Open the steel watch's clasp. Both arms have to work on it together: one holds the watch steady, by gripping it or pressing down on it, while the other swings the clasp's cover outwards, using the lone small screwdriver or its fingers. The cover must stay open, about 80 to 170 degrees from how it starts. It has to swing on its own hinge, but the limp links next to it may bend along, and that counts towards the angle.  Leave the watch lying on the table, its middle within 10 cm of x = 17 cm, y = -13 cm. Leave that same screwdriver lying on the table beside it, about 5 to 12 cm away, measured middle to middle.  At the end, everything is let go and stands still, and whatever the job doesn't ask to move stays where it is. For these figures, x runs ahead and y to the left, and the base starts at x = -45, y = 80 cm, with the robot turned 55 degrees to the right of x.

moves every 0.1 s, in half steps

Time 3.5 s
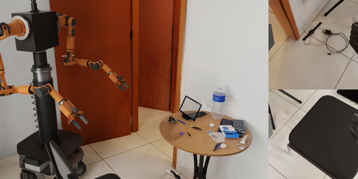C520 R424700637568568473464499407073e294656682 L485708827571566475463504407071e356658881 E500539

L499502496499500503500e504500499 B500500501
R497500493 L492506480497500508500e513500495
R497500493 L484508461493500516500e525500488
R498500494 L475508443491502525500e540498482
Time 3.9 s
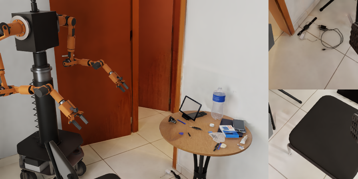C520 R424700637568568473464499407073e294656682 L483710822565571473463498407071e361657879 E500539

R498500494 L463506424489504532500e551496477
R496500495 L451498410490508534500e558494473
L436490403491512538500e564490470
L420482403493518542500e569486468
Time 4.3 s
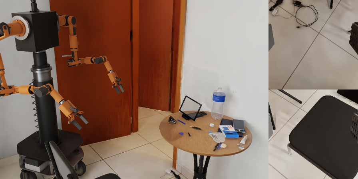C520 R424700637568568473464499407073e294656682 L471709803541584464460481410071e373656873 E500539

L408472410497522542500e569482468
L401464425502524538500e565480470
L401456440503526535500e562478471
L406454458506528532500e558476473
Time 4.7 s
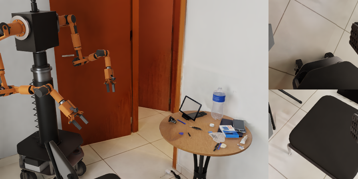C520 R424700637568568473464499407073e294656682 L450700788508592461451470418071e387651867 E500539

L415456476508528525500e551476476
L428460488508524520500e540480482
L448470495508518514500e531484486
L471482498505510507500e518490491
